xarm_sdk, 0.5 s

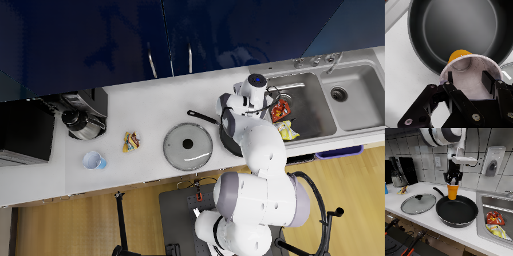R 482 -184 171, -3 1 -100, -77 64 3, 53. Camera 133 115 1221, 30 -6 -95, -18 -98 0
arm.set_servo_cartesian([481.9, -183.5, 170.7, 178.1, -0.5, -129.5])
arm.set_gripper_position(519)

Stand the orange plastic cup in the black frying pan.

arm.set_servo_cartesian([430.9, -213.0, 128.8, 179.9, -0.1, -132.2])
arm.set_gripper_position(846)
